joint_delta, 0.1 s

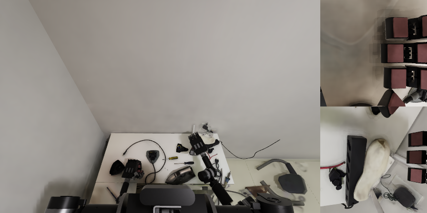R joints 118 -82 -123 -63 -141 14 137, 621 -274 147, 41 72 -57, 89 -45 7, 66, tips -27 91 162, -18 158 184, -23 181 160, -21 200 131. L joints 80 83 129 60 123 -33 21, 432 211 26, 34 -93 -11, -80 -35 49, 7, tips -15 -101 153, -29 -103 125, -38 -123 103, -33 -141 77. Camera -51 12 1410, 68 2 -73, 1 -100 -2

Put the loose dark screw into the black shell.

R500500500500500500500499t500500500i500500500m501501501r501501501 L493485528502507502480499t500500500i500500500m499500500
